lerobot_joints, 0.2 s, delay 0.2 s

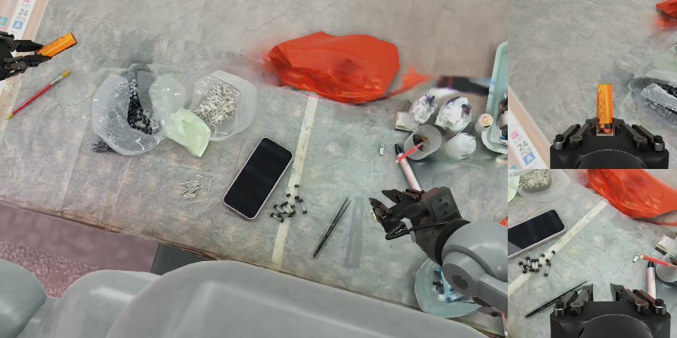R joints 33 13 -113 128 75 -22 16, 315 -188 100, 32 34 -88, 70 -71 -2, 28. L joints 23 -5 46 -74 -54 -6 38, 423 496 103, 49 -44 -75, -69 -72 -2, 24. Camera 112 -6 1099, 19 5 -98, 26 -97 0
{"right_j1.pos": 32.5, "right_j2.pos": 13.1, "right_j3.pos": -112.9, "right_j4.pos": 127.6, "right_j5.pos": 75.1, "right_j6.pos": -22.3, "right_j7.pos": 16.1, "right_grip.pos": 31, "left_j1.pos": 23.1, "left_j2.pos": -5.3, "left_j3.pos": 46.1, "left_j4.pos": -74.2, "left_j5.pos": -54.0, "left_j6.pos": -5.6, "left_j7.pos": 38.2, "left_grip.pos": 27}

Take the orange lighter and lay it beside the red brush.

{"right_j1.pos": 32.6, "right_j2.pos": 12.6, "right_j3.pos": -113.1, "right_j4.pos": 118.2, "right_j5.pos": 75.9, "right_j6.pos": -21.1, "right_j7.pos": 10.8, "right_grip.pos": 31, "left_j1.pos": 31.4, "left_j2.pos": -17.7, "left_j3.pos": 39.9, "left_j4.pos": -48.8, "left_j5.pos": -57.9, "left_j6.pos": -12.6, "left_j7.pos": 44.5, "left_grip.pos": 1}
